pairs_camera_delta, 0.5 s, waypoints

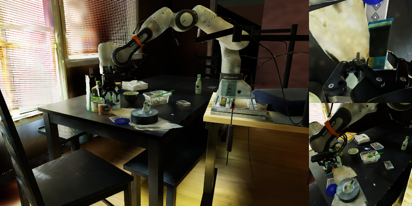R -266 -9 1316, 3 96 28, -84 18 -51, 69. Camera 427, 0 -96 -27

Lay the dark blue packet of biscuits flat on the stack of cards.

position x=-7 y=+3 z=+0 rotation rx=-0.3 ry=-0.2 rz=+1.6 grip=-1
